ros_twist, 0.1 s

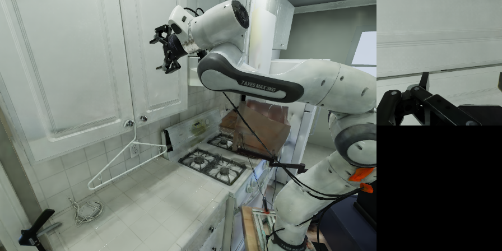R 565 -100 769, 83 -48 -28, -24 14 -96, 88. Camera 329 567 777, 15 -91 -38, -99 -16 0

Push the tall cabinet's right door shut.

twist: {linear: {x: 0.000, y: 0.000, z: 0.000}, angular: {x: 0.00, y: 0.00, z: 0.00}}
gripper: {position: 0.088}
